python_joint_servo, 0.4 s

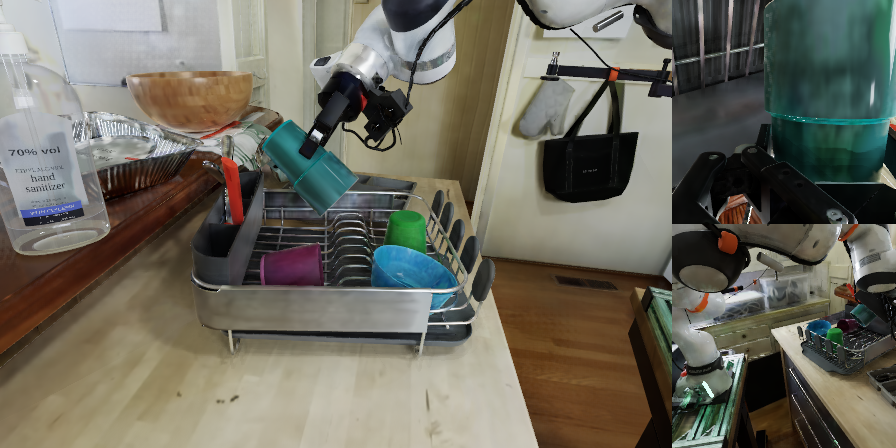R joints -63 51 69 -102 5 133 -39, 689 76 207, 17 75 -64, -53 62 58, 74. Camera 397 608 401, 35 -82 -44, -91 -41 3
arm.servo_j([-1.099, 0.888, 1.212, -1.786, 0.085, 2.326, -0.677])
arm.gripper.move(0.074)

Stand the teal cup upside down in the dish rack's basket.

arm.servo_j([-1.132, 1.083, 1.295, -1.707, 0.034, 2.260, -1.056])
arm.gripper.move(0.048)
